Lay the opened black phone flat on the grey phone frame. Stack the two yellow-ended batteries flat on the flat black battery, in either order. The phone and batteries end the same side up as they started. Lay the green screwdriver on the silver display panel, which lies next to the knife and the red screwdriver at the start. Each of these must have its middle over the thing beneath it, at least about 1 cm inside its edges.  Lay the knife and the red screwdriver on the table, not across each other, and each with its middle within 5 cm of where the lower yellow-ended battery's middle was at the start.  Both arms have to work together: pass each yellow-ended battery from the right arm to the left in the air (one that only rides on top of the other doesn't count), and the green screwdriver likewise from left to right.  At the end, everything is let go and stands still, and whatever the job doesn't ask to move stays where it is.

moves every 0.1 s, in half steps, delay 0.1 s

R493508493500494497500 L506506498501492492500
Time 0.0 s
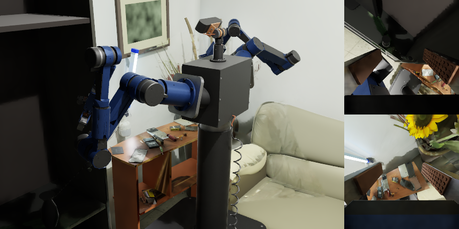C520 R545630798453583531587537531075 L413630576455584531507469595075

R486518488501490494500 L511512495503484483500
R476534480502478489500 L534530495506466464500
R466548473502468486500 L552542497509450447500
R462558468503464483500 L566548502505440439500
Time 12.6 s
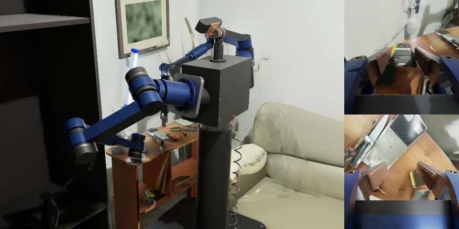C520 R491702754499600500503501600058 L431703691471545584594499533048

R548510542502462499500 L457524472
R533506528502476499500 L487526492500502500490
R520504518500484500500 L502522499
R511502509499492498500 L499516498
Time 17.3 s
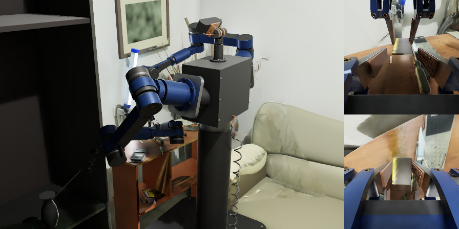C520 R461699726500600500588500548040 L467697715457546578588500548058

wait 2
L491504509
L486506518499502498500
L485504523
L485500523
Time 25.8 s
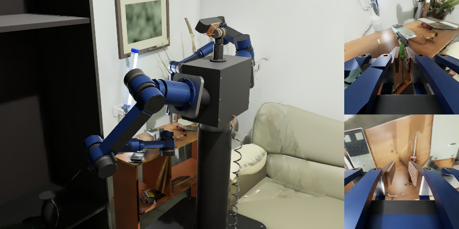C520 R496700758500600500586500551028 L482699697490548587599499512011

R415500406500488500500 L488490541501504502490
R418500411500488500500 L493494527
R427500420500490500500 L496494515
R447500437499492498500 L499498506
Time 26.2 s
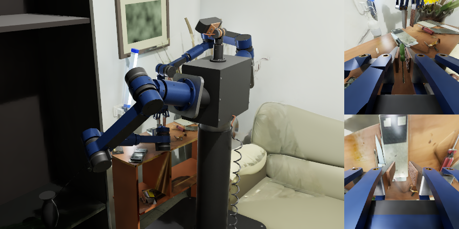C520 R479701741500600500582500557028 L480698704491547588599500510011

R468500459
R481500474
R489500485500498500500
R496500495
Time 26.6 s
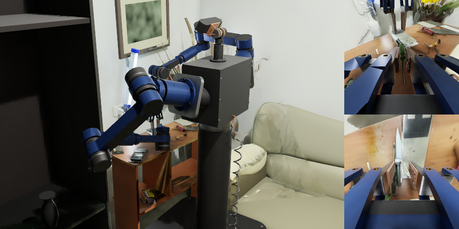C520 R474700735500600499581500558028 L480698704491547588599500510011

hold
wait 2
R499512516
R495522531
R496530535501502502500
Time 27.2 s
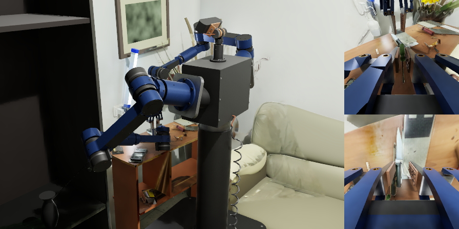C520 R473703737501600499581500559028 L480698704491547588599500510011

R499534536
R503528518
R503522500
R494510492
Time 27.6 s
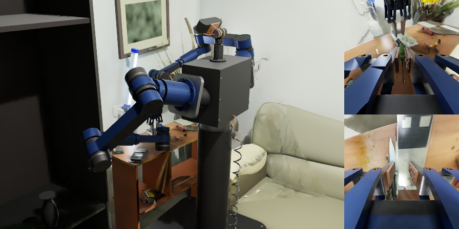C520 R473709742500600500581500558028 L480698704491547588599500510011

R486500488
R483498487
R486500488
R499500486
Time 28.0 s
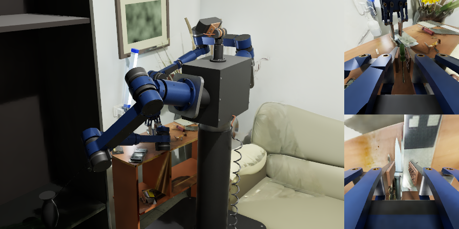C520 R470709739500600500581500558028 L480698704491547588599500510011

R512502482
R514504482
R511506485
R506504491500498500472
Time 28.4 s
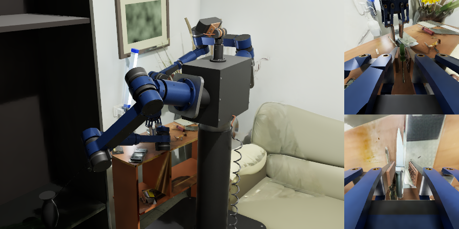C520 R472710736500600500581500558028 L480698704491547588599500510011

R502500499500498500472
R500498500500500500481
R500500500500502500482
R500500500500500500482
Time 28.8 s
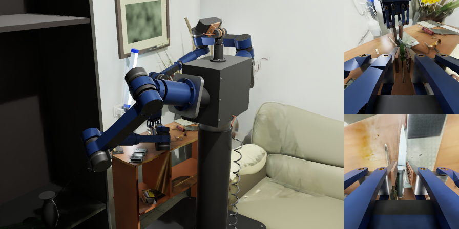C520 R472710736500600500581500559019 L480698704491547588599500510011

hold
R501484502
R500466503
R508458514500502500490
R518456522
R541478550500506500490
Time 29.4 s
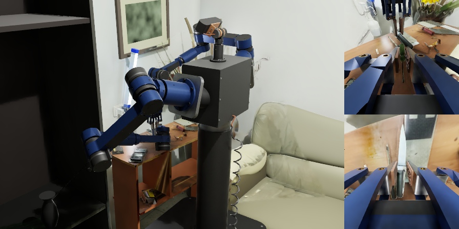C520 R474702737500600500581500559019 L480698704491547588599500510011

R560500573500510500490
R576504591500512500490
R582506596500510500490
R569508586500510500490
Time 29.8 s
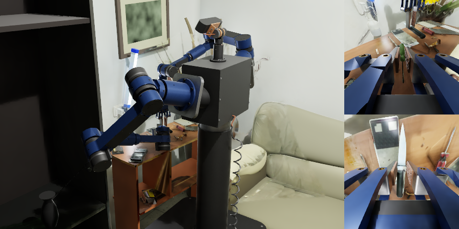C520 R488702752500600500584500553019 L480698704491547588599500510011

R557512572500510500490
R530524542
R511536515
R504530502
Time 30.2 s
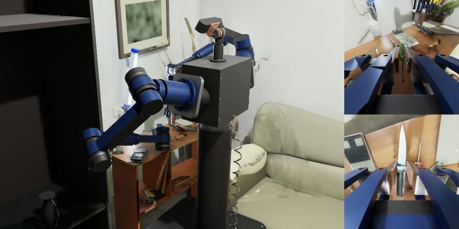C520 R497707764500600500587500549019 L480698704491547588599500510011

R502518499
R500508500500500500514
R500502500500500500512
R498500501500500500510
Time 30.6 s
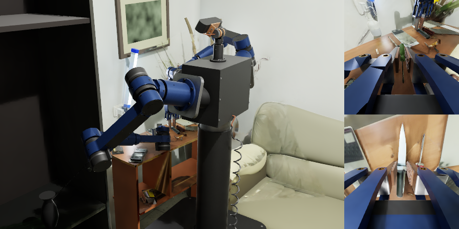C520 R498709764500600500587500549027 L480698704491547588599500510011

R500500500
hold
hold
R500484500
R501468502
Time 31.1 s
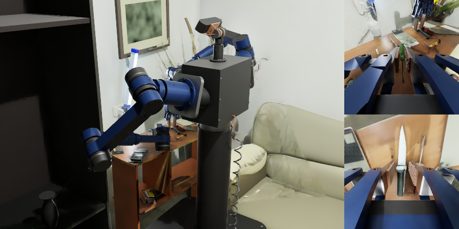C520 R497708764500600500587500549028 L480698704491547588599500510011

R496454488500502500500
R491444477501506502500
R477460445501512502500
R467478417500518500500
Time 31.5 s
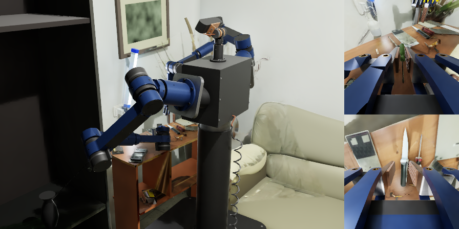C520 R495699759500600500590500543028 L480698704491547588599500510011

R462486399500520500500
R460486386500522500500
R460486381500520500500
R460488381500520500500
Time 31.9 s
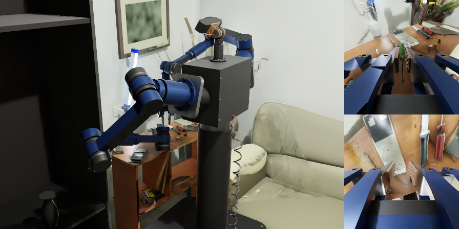C520 R487695735500600500596500527028 L480698704491547588599500510011

R463488394500520500500
R467488403500518500500
R478492432500512500500
R488496452500506500500
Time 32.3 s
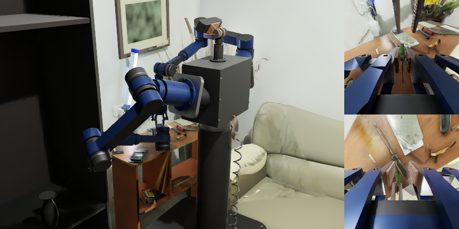C520 R481693715501600500599499514028 L480698704491547588599500510011

R491496474
R495498486500502500500
R498500494
hold
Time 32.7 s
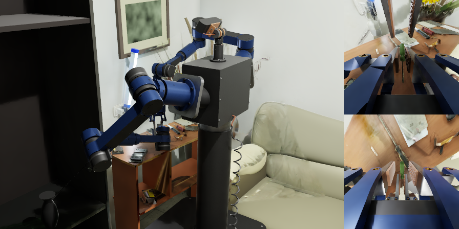C520 R479693712500600500599500511028 L480698704491547588599500510011

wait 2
R502510496
R503520493
R502526496
R502528499
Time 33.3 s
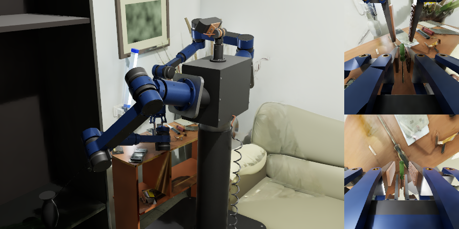C520 R479696712501600500599499511028 L480698704491547588599500510011

R502520499
R502512499
R500506500498500501471
R500502500498500501471
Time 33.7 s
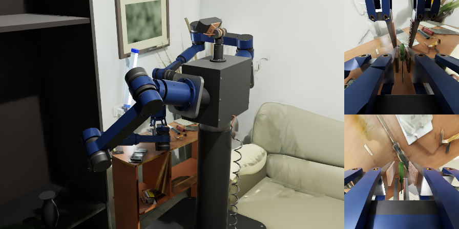C520 R479699711500600500599500511017 L480698704491547588599500510011

R498500501500500500483
R500500500500500500490
R500500500500500500490
R500500500500500500490
L500500500500500500520
L500500500500500500520
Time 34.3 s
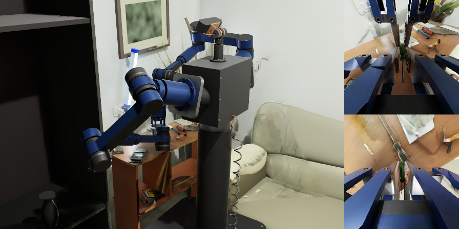C520 R479700711500600499599500511011 L480698704491547588599500510011

R501500514 L499498488500500500517
R499500530 L500496476
R493502552500492500490 L502492454
R488504565500484500490 L505490439
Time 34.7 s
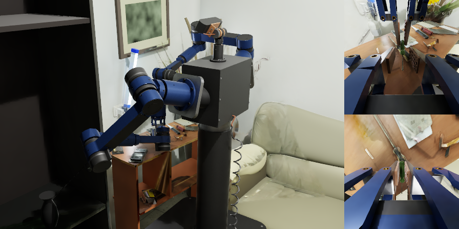C520 R479700717500600499599500514011 L481696699491547588599499510028

R485508588501470502490 L504494448498500501540
R482512605501458502490 L502496459498500501540
R484514611500458500490 L503496473500500500535
R484514608499458498490 L501498484500500500517
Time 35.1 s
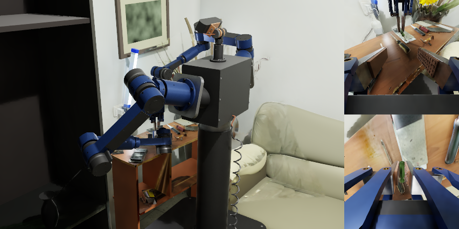C520 R475702738499600500590501543011 L482695690491547588600500510069

R487514588500466500490 L500500493500500500506
R491514566500476500490
R496520535500486500490
R497528510500494500490
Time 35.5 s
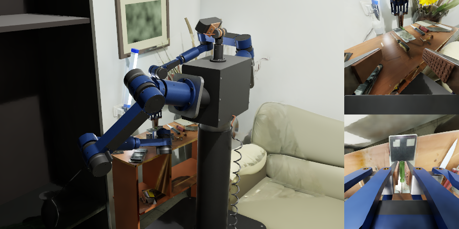C520 R473705752500600499580501560011 L482694689491547588599500510074

R498524501
R500516500
R500508500500500500514
R500502500500500500514
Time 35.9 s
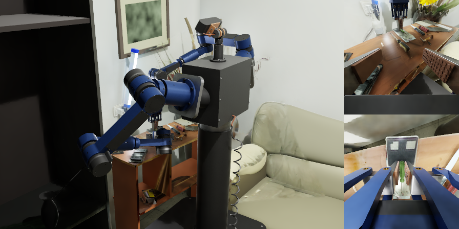C520 R473709753500600499580501561011 L482694689491547588599500510074

R500500500500500500512
hold
hold
hold
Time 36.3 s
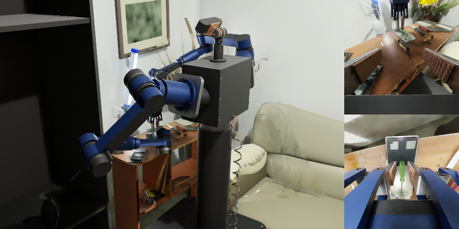C520 R473709753500600499580501561022 L482694689491547588599500510074

R502484499
R502468499
R499440498500500500540
R498416501501500502540
R496426501501500502540
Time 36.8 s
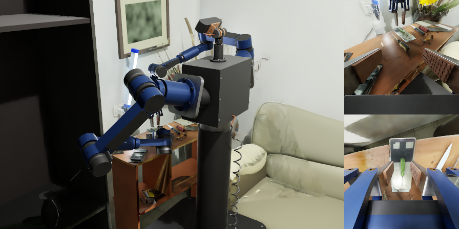C520 R473697752500600499579501561053 L482694689491547588599500510074

R498444501500500500522
R498466501500500500510
R498480501
R500492500
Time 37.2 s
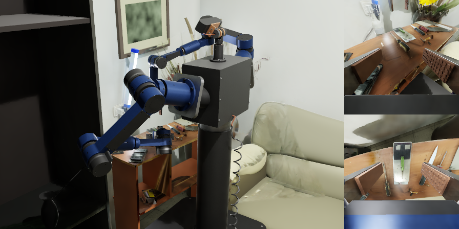C520 R473689752500600499579500561073 L482694689491547588599500510074

hold
hold
hold
hold
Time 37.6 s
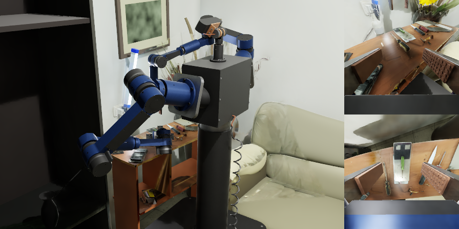C520 R473689752500600499579501561073 L482694689491547588599500510074

hold
hold
hold
hold
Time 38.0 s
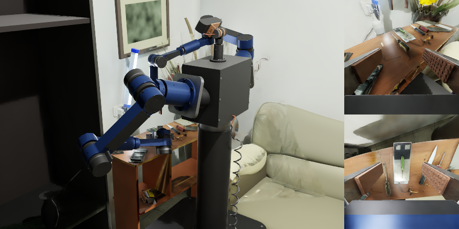C520 R473689752500600499579501561073 L482694689491547588599500510074

hold
hold
hold
hold
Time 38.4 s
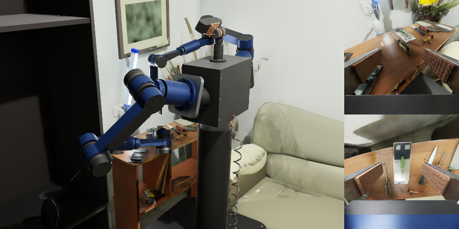C520 R473689752500600499579501561073 L482694689491547588599500510074

done
